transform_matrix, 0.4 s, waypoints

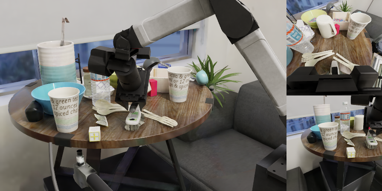R 431 149 50, 45 -58 -68, -79 -61 -1, 39. Camera -195 672 405, 70 -62 -36, -67 -74 0
matrix: 0.412 -0.791 0.453 0.431 -0.540 -0.612 -0.578 0.149 0.734 -0.007 -0.679 0.050; gripper: 0.039

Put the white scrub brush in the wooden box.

matrix: 0.409 -0.790 0.456 0.431 -0.544 -0.613 -0.573 0.150 0.733 -0.014 -0.681 0.052; gripper: 0.000
